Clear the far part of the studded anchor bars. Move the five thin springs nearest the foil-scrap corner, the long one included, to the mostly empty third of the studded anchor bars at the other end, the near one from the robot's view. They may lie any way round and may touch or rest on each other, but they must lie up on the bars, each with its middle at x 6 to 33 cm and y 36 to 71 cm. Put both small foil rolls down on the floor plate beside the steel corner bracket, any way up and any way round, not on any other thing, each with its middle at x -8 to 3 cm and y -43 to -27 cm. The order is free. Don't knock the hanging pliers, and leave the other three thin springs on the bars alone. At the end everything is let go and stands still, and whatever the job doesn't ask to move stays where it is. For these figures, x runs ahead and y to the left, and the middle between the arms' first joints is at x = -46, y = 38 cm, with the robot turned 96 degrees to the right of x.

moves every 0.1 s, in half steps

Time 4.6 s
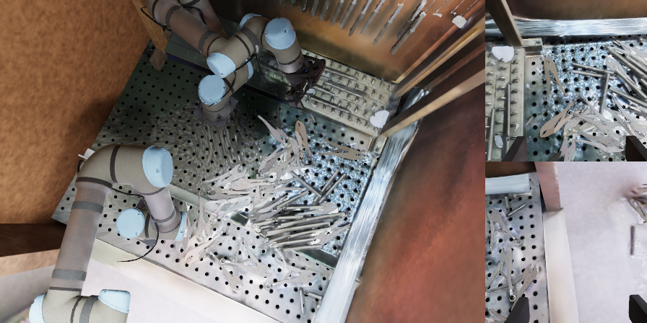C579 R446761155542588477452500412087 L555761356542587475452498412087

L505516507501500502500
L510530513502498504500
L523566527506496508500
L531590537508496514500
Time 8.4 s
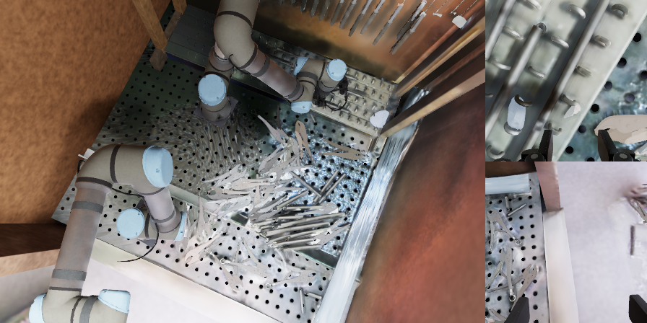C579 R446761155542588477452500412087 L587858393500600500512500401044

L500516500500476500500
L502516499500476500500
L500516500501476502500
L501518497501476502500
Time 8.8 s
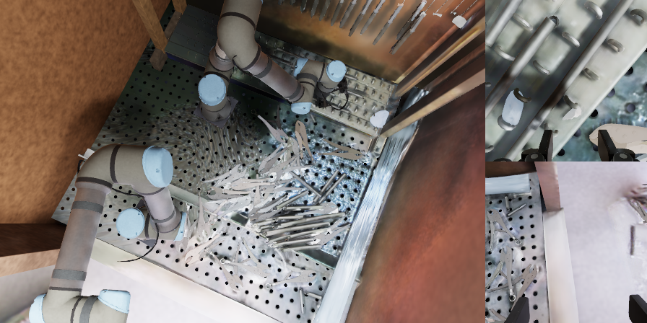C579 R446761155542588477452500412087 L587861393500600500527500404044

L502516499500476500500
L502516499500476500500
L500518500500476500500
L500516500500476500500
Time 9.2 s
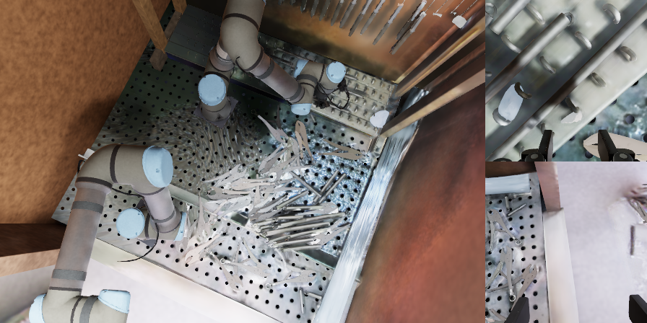C579 R446761155542588477452500412087 L587864393500600500541500409044

L500516500500476500500
L499516498498476501500
L499518498498476501500
L500518500500476500500
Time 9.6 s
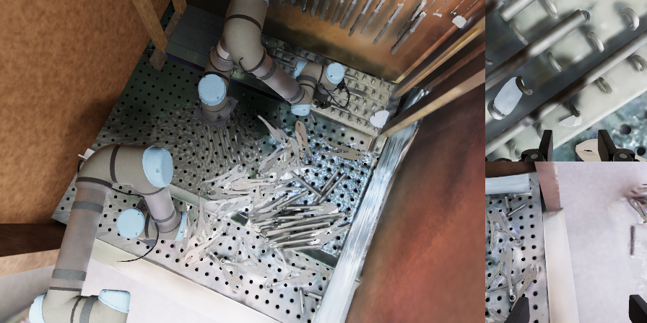C579 R446761155542588477452500412087 L588866393500600500554500416044

L500518500501476502500
L500518500501476502500
L501522497500478500500
L504526498500480500500
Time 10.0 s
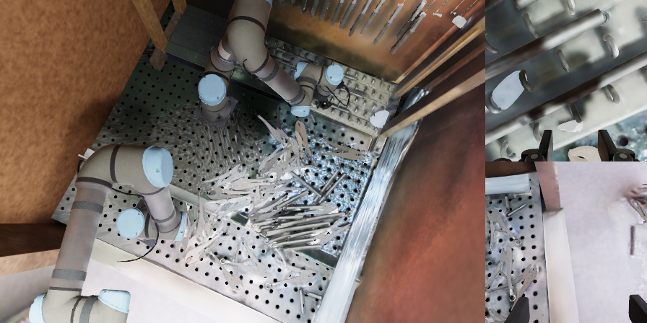C579 R446761155542588477452500412087 L588870393500600500566500425044

L500534500500488500500
L500538500
L500532500
L497524499
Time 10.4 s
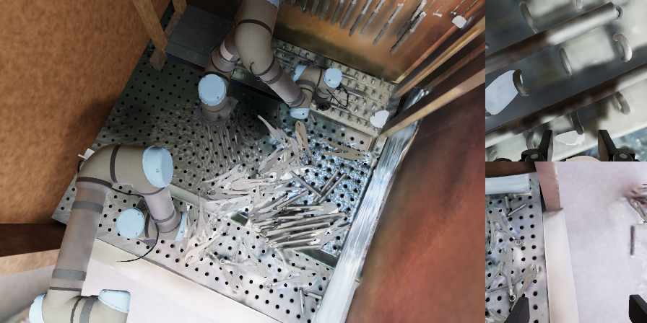C579 R446761155542588477452500412087 L588875393500600500569500427044

L497512499500500500460
L497506499500500500460
L500502500500500500460
L500502500501500502473
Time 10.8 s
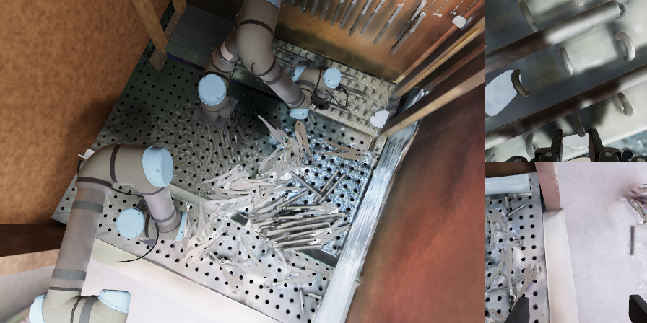C579 R446761155542588477452500412087 L588876393500600500569500427027

L500502500501500502473
L500502500500500500473
hold
hold
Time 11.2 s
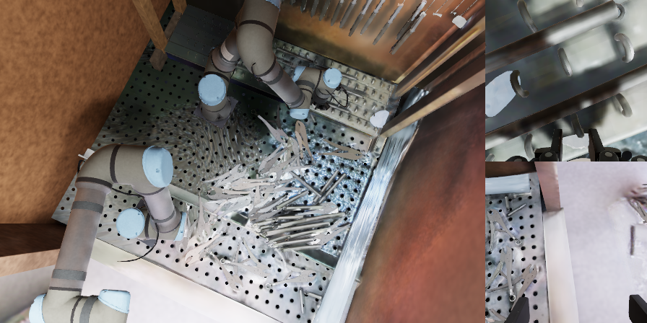C579 R446761155542588477452500412087 L588876393501600500569500427027

hold
hold
L497490499
L497478499
L498458501
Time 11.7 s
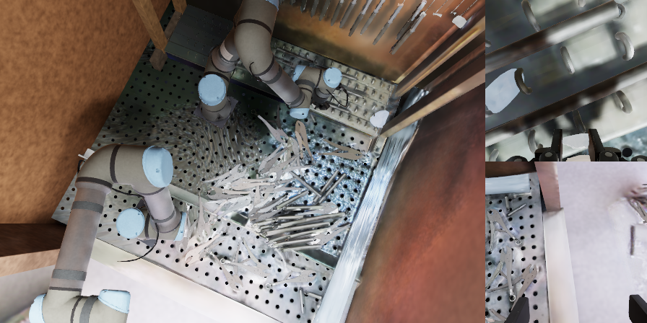C579 R446761155542588477452500412087 L588874393500600500569500427027

L502448499
L502448499
L502458499
L502476499
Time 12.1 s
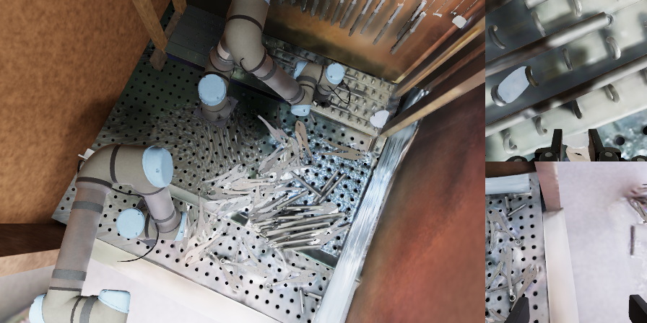C579 R446761155542588477452500412087 L588866393500600500569500427027

L502488499
hold
hold
L513498490
L526498480502502499490
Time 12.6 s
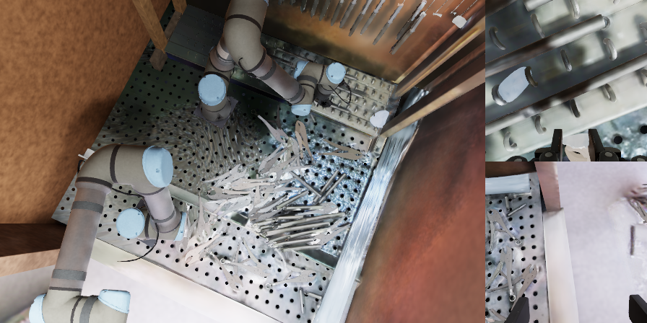C579 R446761155542588477452500412087 L589865392500600500569500427027

L553500457503504497490
L573500442505506496490
L597500423506506493490
L608500413506506493490
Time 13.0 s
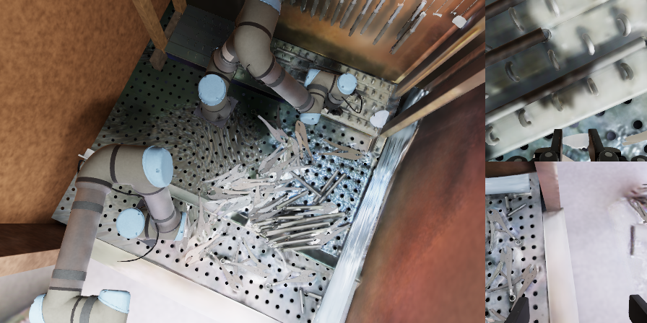C579 R446761155542588477452500412087 L603865381504600503566500425027

L614502407508506492490
L614502407508506492490
L615500408508506492490
L615500408506506493490
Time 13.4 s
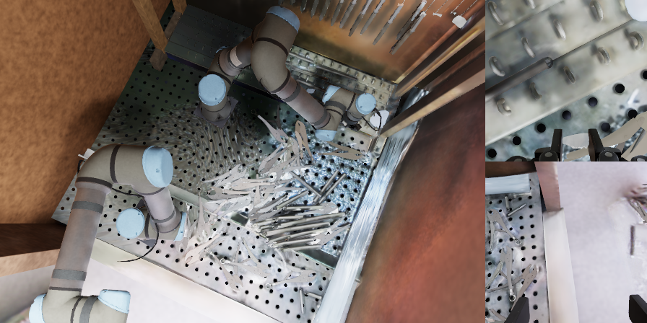C579 R446761155542588477452500412087 L624865364509599507563500423027

L608508413506506493490
L601518417506506493490
L574546439504504494490
L551568458503502497490
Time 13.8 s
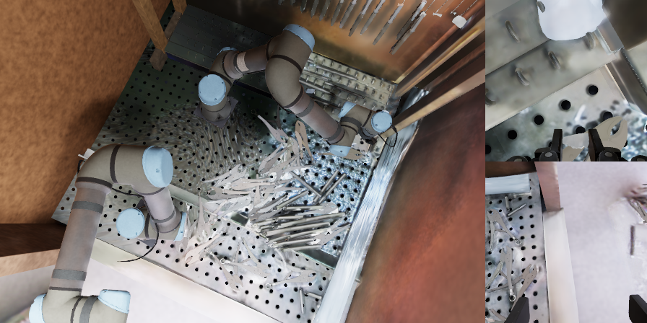C579 R446761155542588477452500412087 L641870351513599510561500421027

L521592484
L511596491
L500596500
L498590501
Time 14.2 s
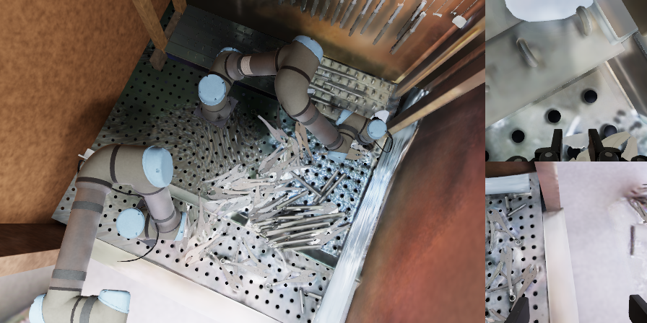C579 R446761155542588477452500412087 L643886349514599510561500420027

L498566501
L498544501
L498528501
L500524500
